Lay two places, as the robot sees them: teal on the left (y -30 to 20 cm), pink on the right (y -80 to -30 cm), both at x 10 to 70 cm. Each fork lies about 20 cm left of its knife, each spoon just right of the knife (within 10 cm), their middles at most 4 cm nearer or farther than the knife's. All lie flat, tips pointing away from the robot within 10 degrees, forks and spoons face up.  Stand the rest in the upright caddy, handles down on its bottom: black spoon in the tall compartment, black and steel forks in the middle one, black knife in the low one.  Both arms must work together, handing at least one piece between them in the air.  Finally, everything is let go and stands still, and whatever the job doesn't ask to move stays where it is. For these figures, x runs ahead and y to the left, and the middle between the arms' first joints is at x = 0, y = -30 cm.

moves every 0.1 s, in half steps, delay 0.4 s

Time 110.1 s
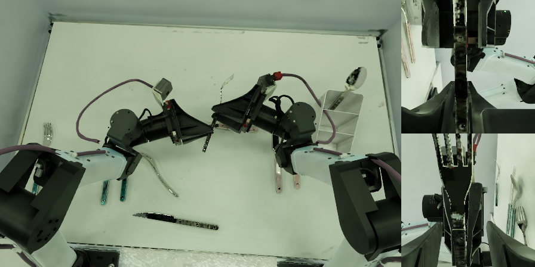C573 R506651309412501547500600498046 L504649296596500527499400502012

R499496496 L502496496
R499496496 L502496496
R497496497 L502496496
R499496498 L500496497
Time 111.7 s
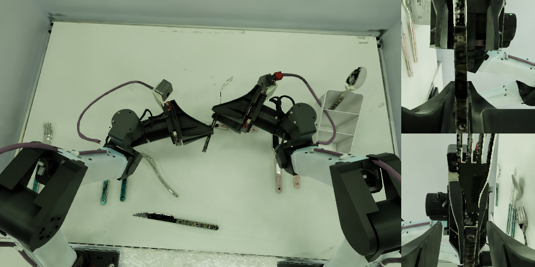C573 R506650308412500547500600500041 L504651296596501527500400504012

R500496503501500502489
hold
hold
hold
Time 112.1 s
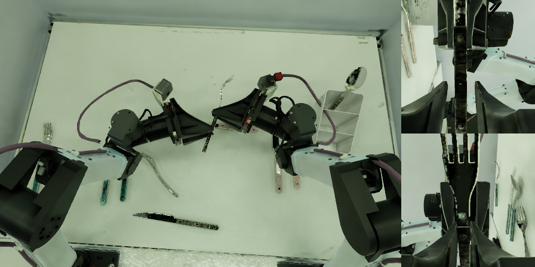C573 R507651308412500547500600499012 L504650296596500526499400502030

R525500492 L474506491
R549498483 L447508480
R571494480504506489490 L439514473498492515500
R583488483509514476490 L438512469497484527500
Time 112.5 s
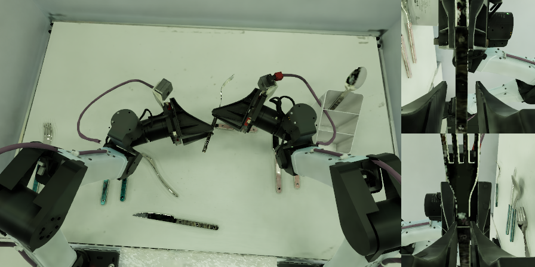C573 R507650308412500547500600500012 L505650296596500526499400502030

R580478488516518464490 L455500467500480537500
R573482489518520457490 L465506469501476544500
R573504492512522453490 L466536471494470553500
R575528495505526451490 L465566469485468559500
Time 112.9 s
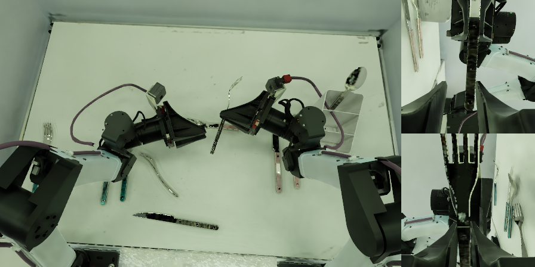C573 R513650307413501549501600500012 L499653295596505528504400506030

R580540497502530451490 L464580465480466563500
R582540497500530452490 L458582465480466563500
R584538495502530451490 L453580464482464564505
R585532497502530451490 L448578466483464563505
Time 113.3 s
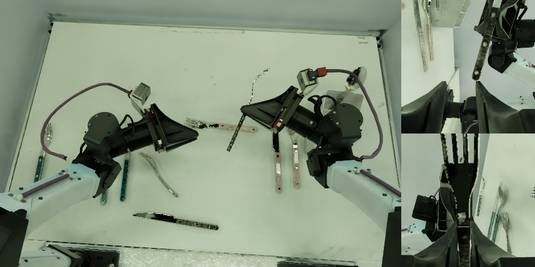C573 R525639306419505558519597517012 L494647292591517538519402500030

R584530495503530449490 L447574467483464563505
R584528495505530451490 L445568471486462563500
R584526495505530451490 L446556475490462562500
R587522496505530451490 L447542482493462559500
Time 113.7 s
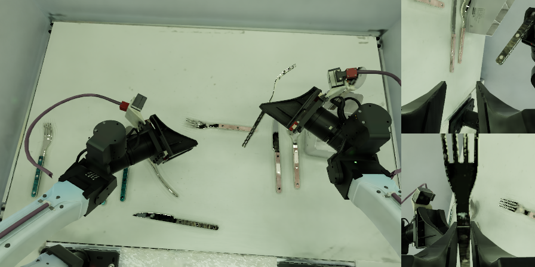C573 R536637307431515571541589521012 L492652287578541548542410508033

R588522497505530451490 L447532485496462556500
R590520496506530452490 L444530485496460556500
R591516497506530452490 L440530483496458556500
R590514496507532451490 L439530482496458559500
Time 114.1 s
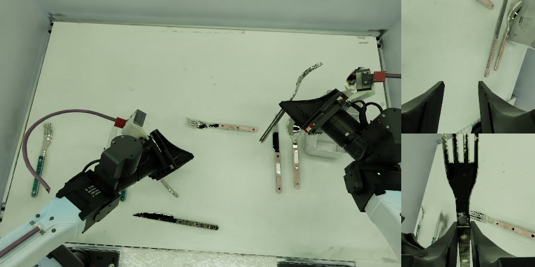C573 R547635307446521582562576521012 L488660280557563553564425519036

R590514496507532451490 L437534483496456559505
R590514496509532452490 L433538482496456562505
R592516496509532452490 L428538478496456562505
R594514498509532452490 L426532477499458562500
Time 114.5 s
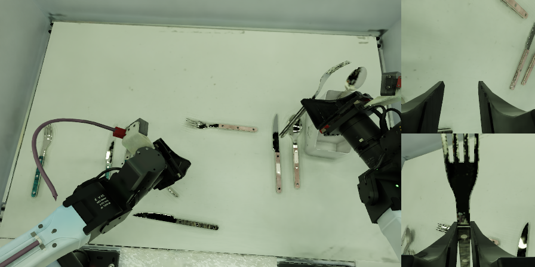C573 R559632308464523590579559517012 L485662276535574557577443528036

R592506499512530453490 L426528477500458561500
R586494501513528454490 L428524478502462560500
R569494503512524463490 L430516484503468548500
R559494504511520467490 L433510487504472544500
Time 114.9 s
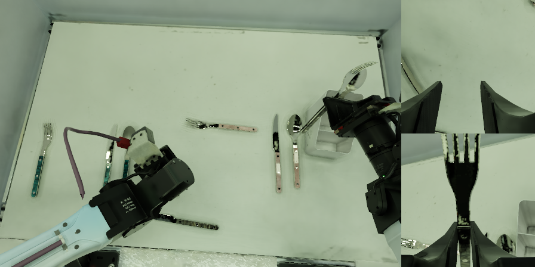C573 R571630307482521596592539509012 L482666273507582557584464540041

R552496502509518471490 L437504489506476540500
R550498499509516474490 L445502489506478537500
R545500500507516478490 L451502490506482534500
R538500498505514482490 L451500493506484532500
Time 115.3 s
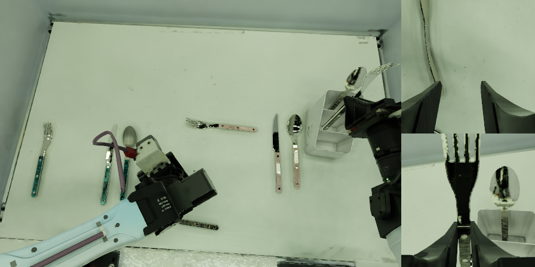C573 R581629308497517598598521500012 L479670269482582554584484552041

R534500499507512483490 L455496497507488526500
R534502499505512485490 L460492500506492522500
R534504499505512485490 L463492500506496519500
R531504499504512486490 L466492503507498517500
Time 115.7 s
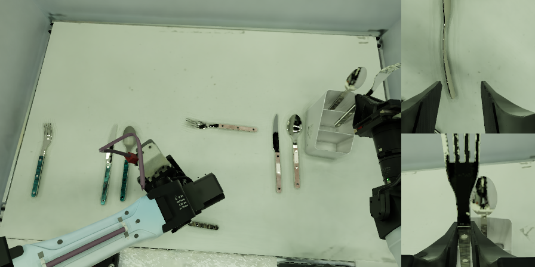C573 R586627308504512599599511495012 L476672267469580552581493559041

R524506500502508490490 L469494504507498517500
R518512500499508493490 L471494504506498516500
R516514500498506494490 L479498500505498512500
R514516501497506497490 L487498501502500506500
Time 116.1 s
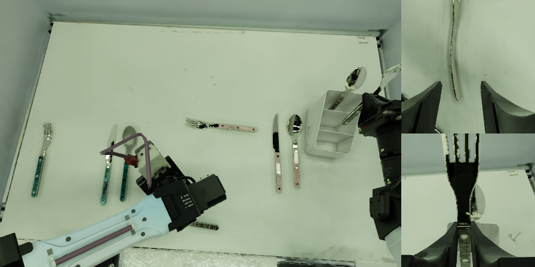C573 R590626308508508599600505491012 L475672267465579551579496561041

R513518499497504497490 L494498500
R511516501
R508516501
R504508502
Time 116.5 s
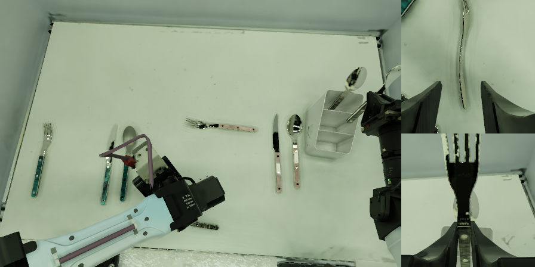C573 R591625308510506599599502490012 L471671267459575552578499562041

hold
hold
hold
hold
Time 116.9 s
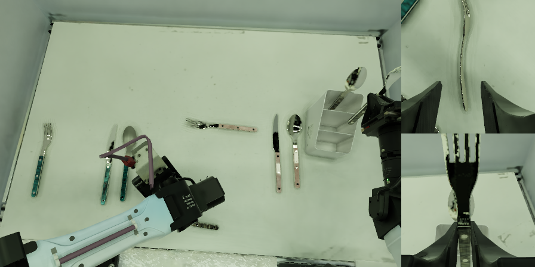C573 R592627308512507599599501488012 L471671268459574553578499562041

R500524500
R499546498
R500574497498502501490 L499514498499498498500
R502586499 L500528500
R501560502 L502532499
R500550503509502498490 L506542500500496497495
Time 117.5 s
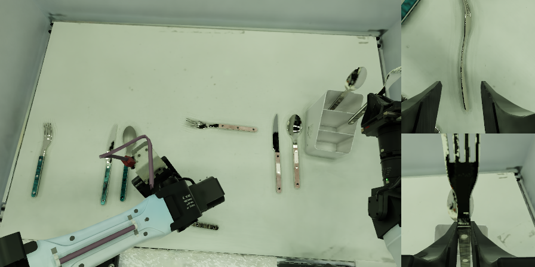C573 R592628308512507599599501488012 L471671268459574553578500562041

R498538504511502498490 L508546501500496497495
R498526504511502498490 L507544502
R498522504511502498490 L507546502
R500512506511502498490 L507540502
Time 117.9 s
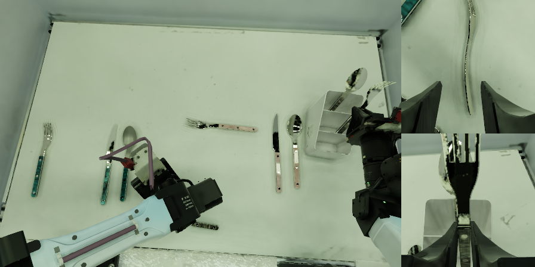C573 R593644307513513598599501487012 L470673267458574553578500562041

R497514505511500498490 L510538502
R494508505509500498490 L507532502
R494504505507498499490 L507530502
R494498505509498498490 L506528500
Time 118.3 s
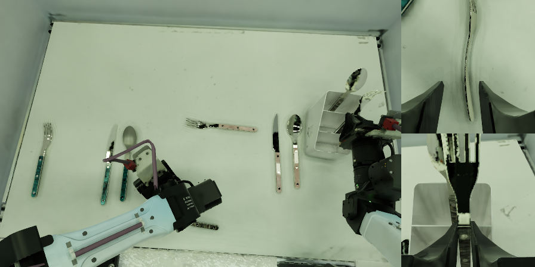C573 R594653306515512598599501485012 L470678267458574553578500562037

R491502505507498499490 L504528499
R491512502 L504528499
R491508502 L503524500
R493504504 L503526500
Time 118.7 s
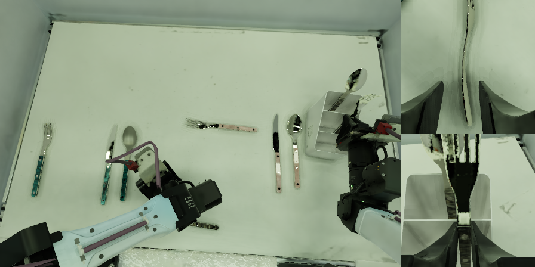C573 R594656306516510598599501484012 L470680267459574553578499562037

R493504504 L502526499
R491508502 L502526499
R491506502 L502522499
R491502502 L502520499
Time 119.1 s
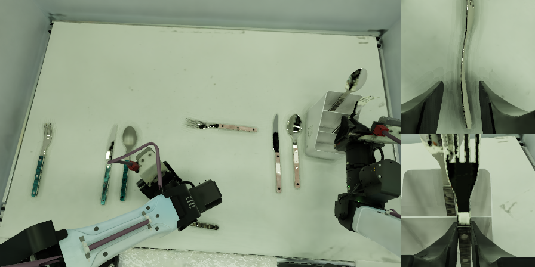C573 R594659306516509598599501483012 L470682267459574553578499562037

R491500502 L502516499
R491500502 L502516499
R490500501 L502514499
R490500501 L502510499
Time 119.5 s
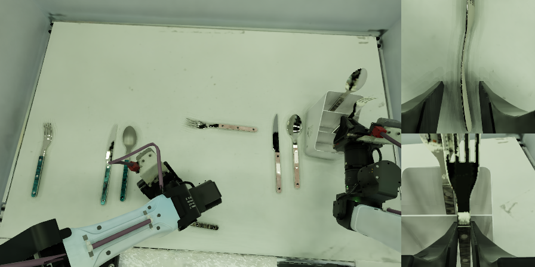C573 R594660307516508598599501483012 L470683267459574553578499562037

R491500502 L502504499
R493500501
R496500501
hold
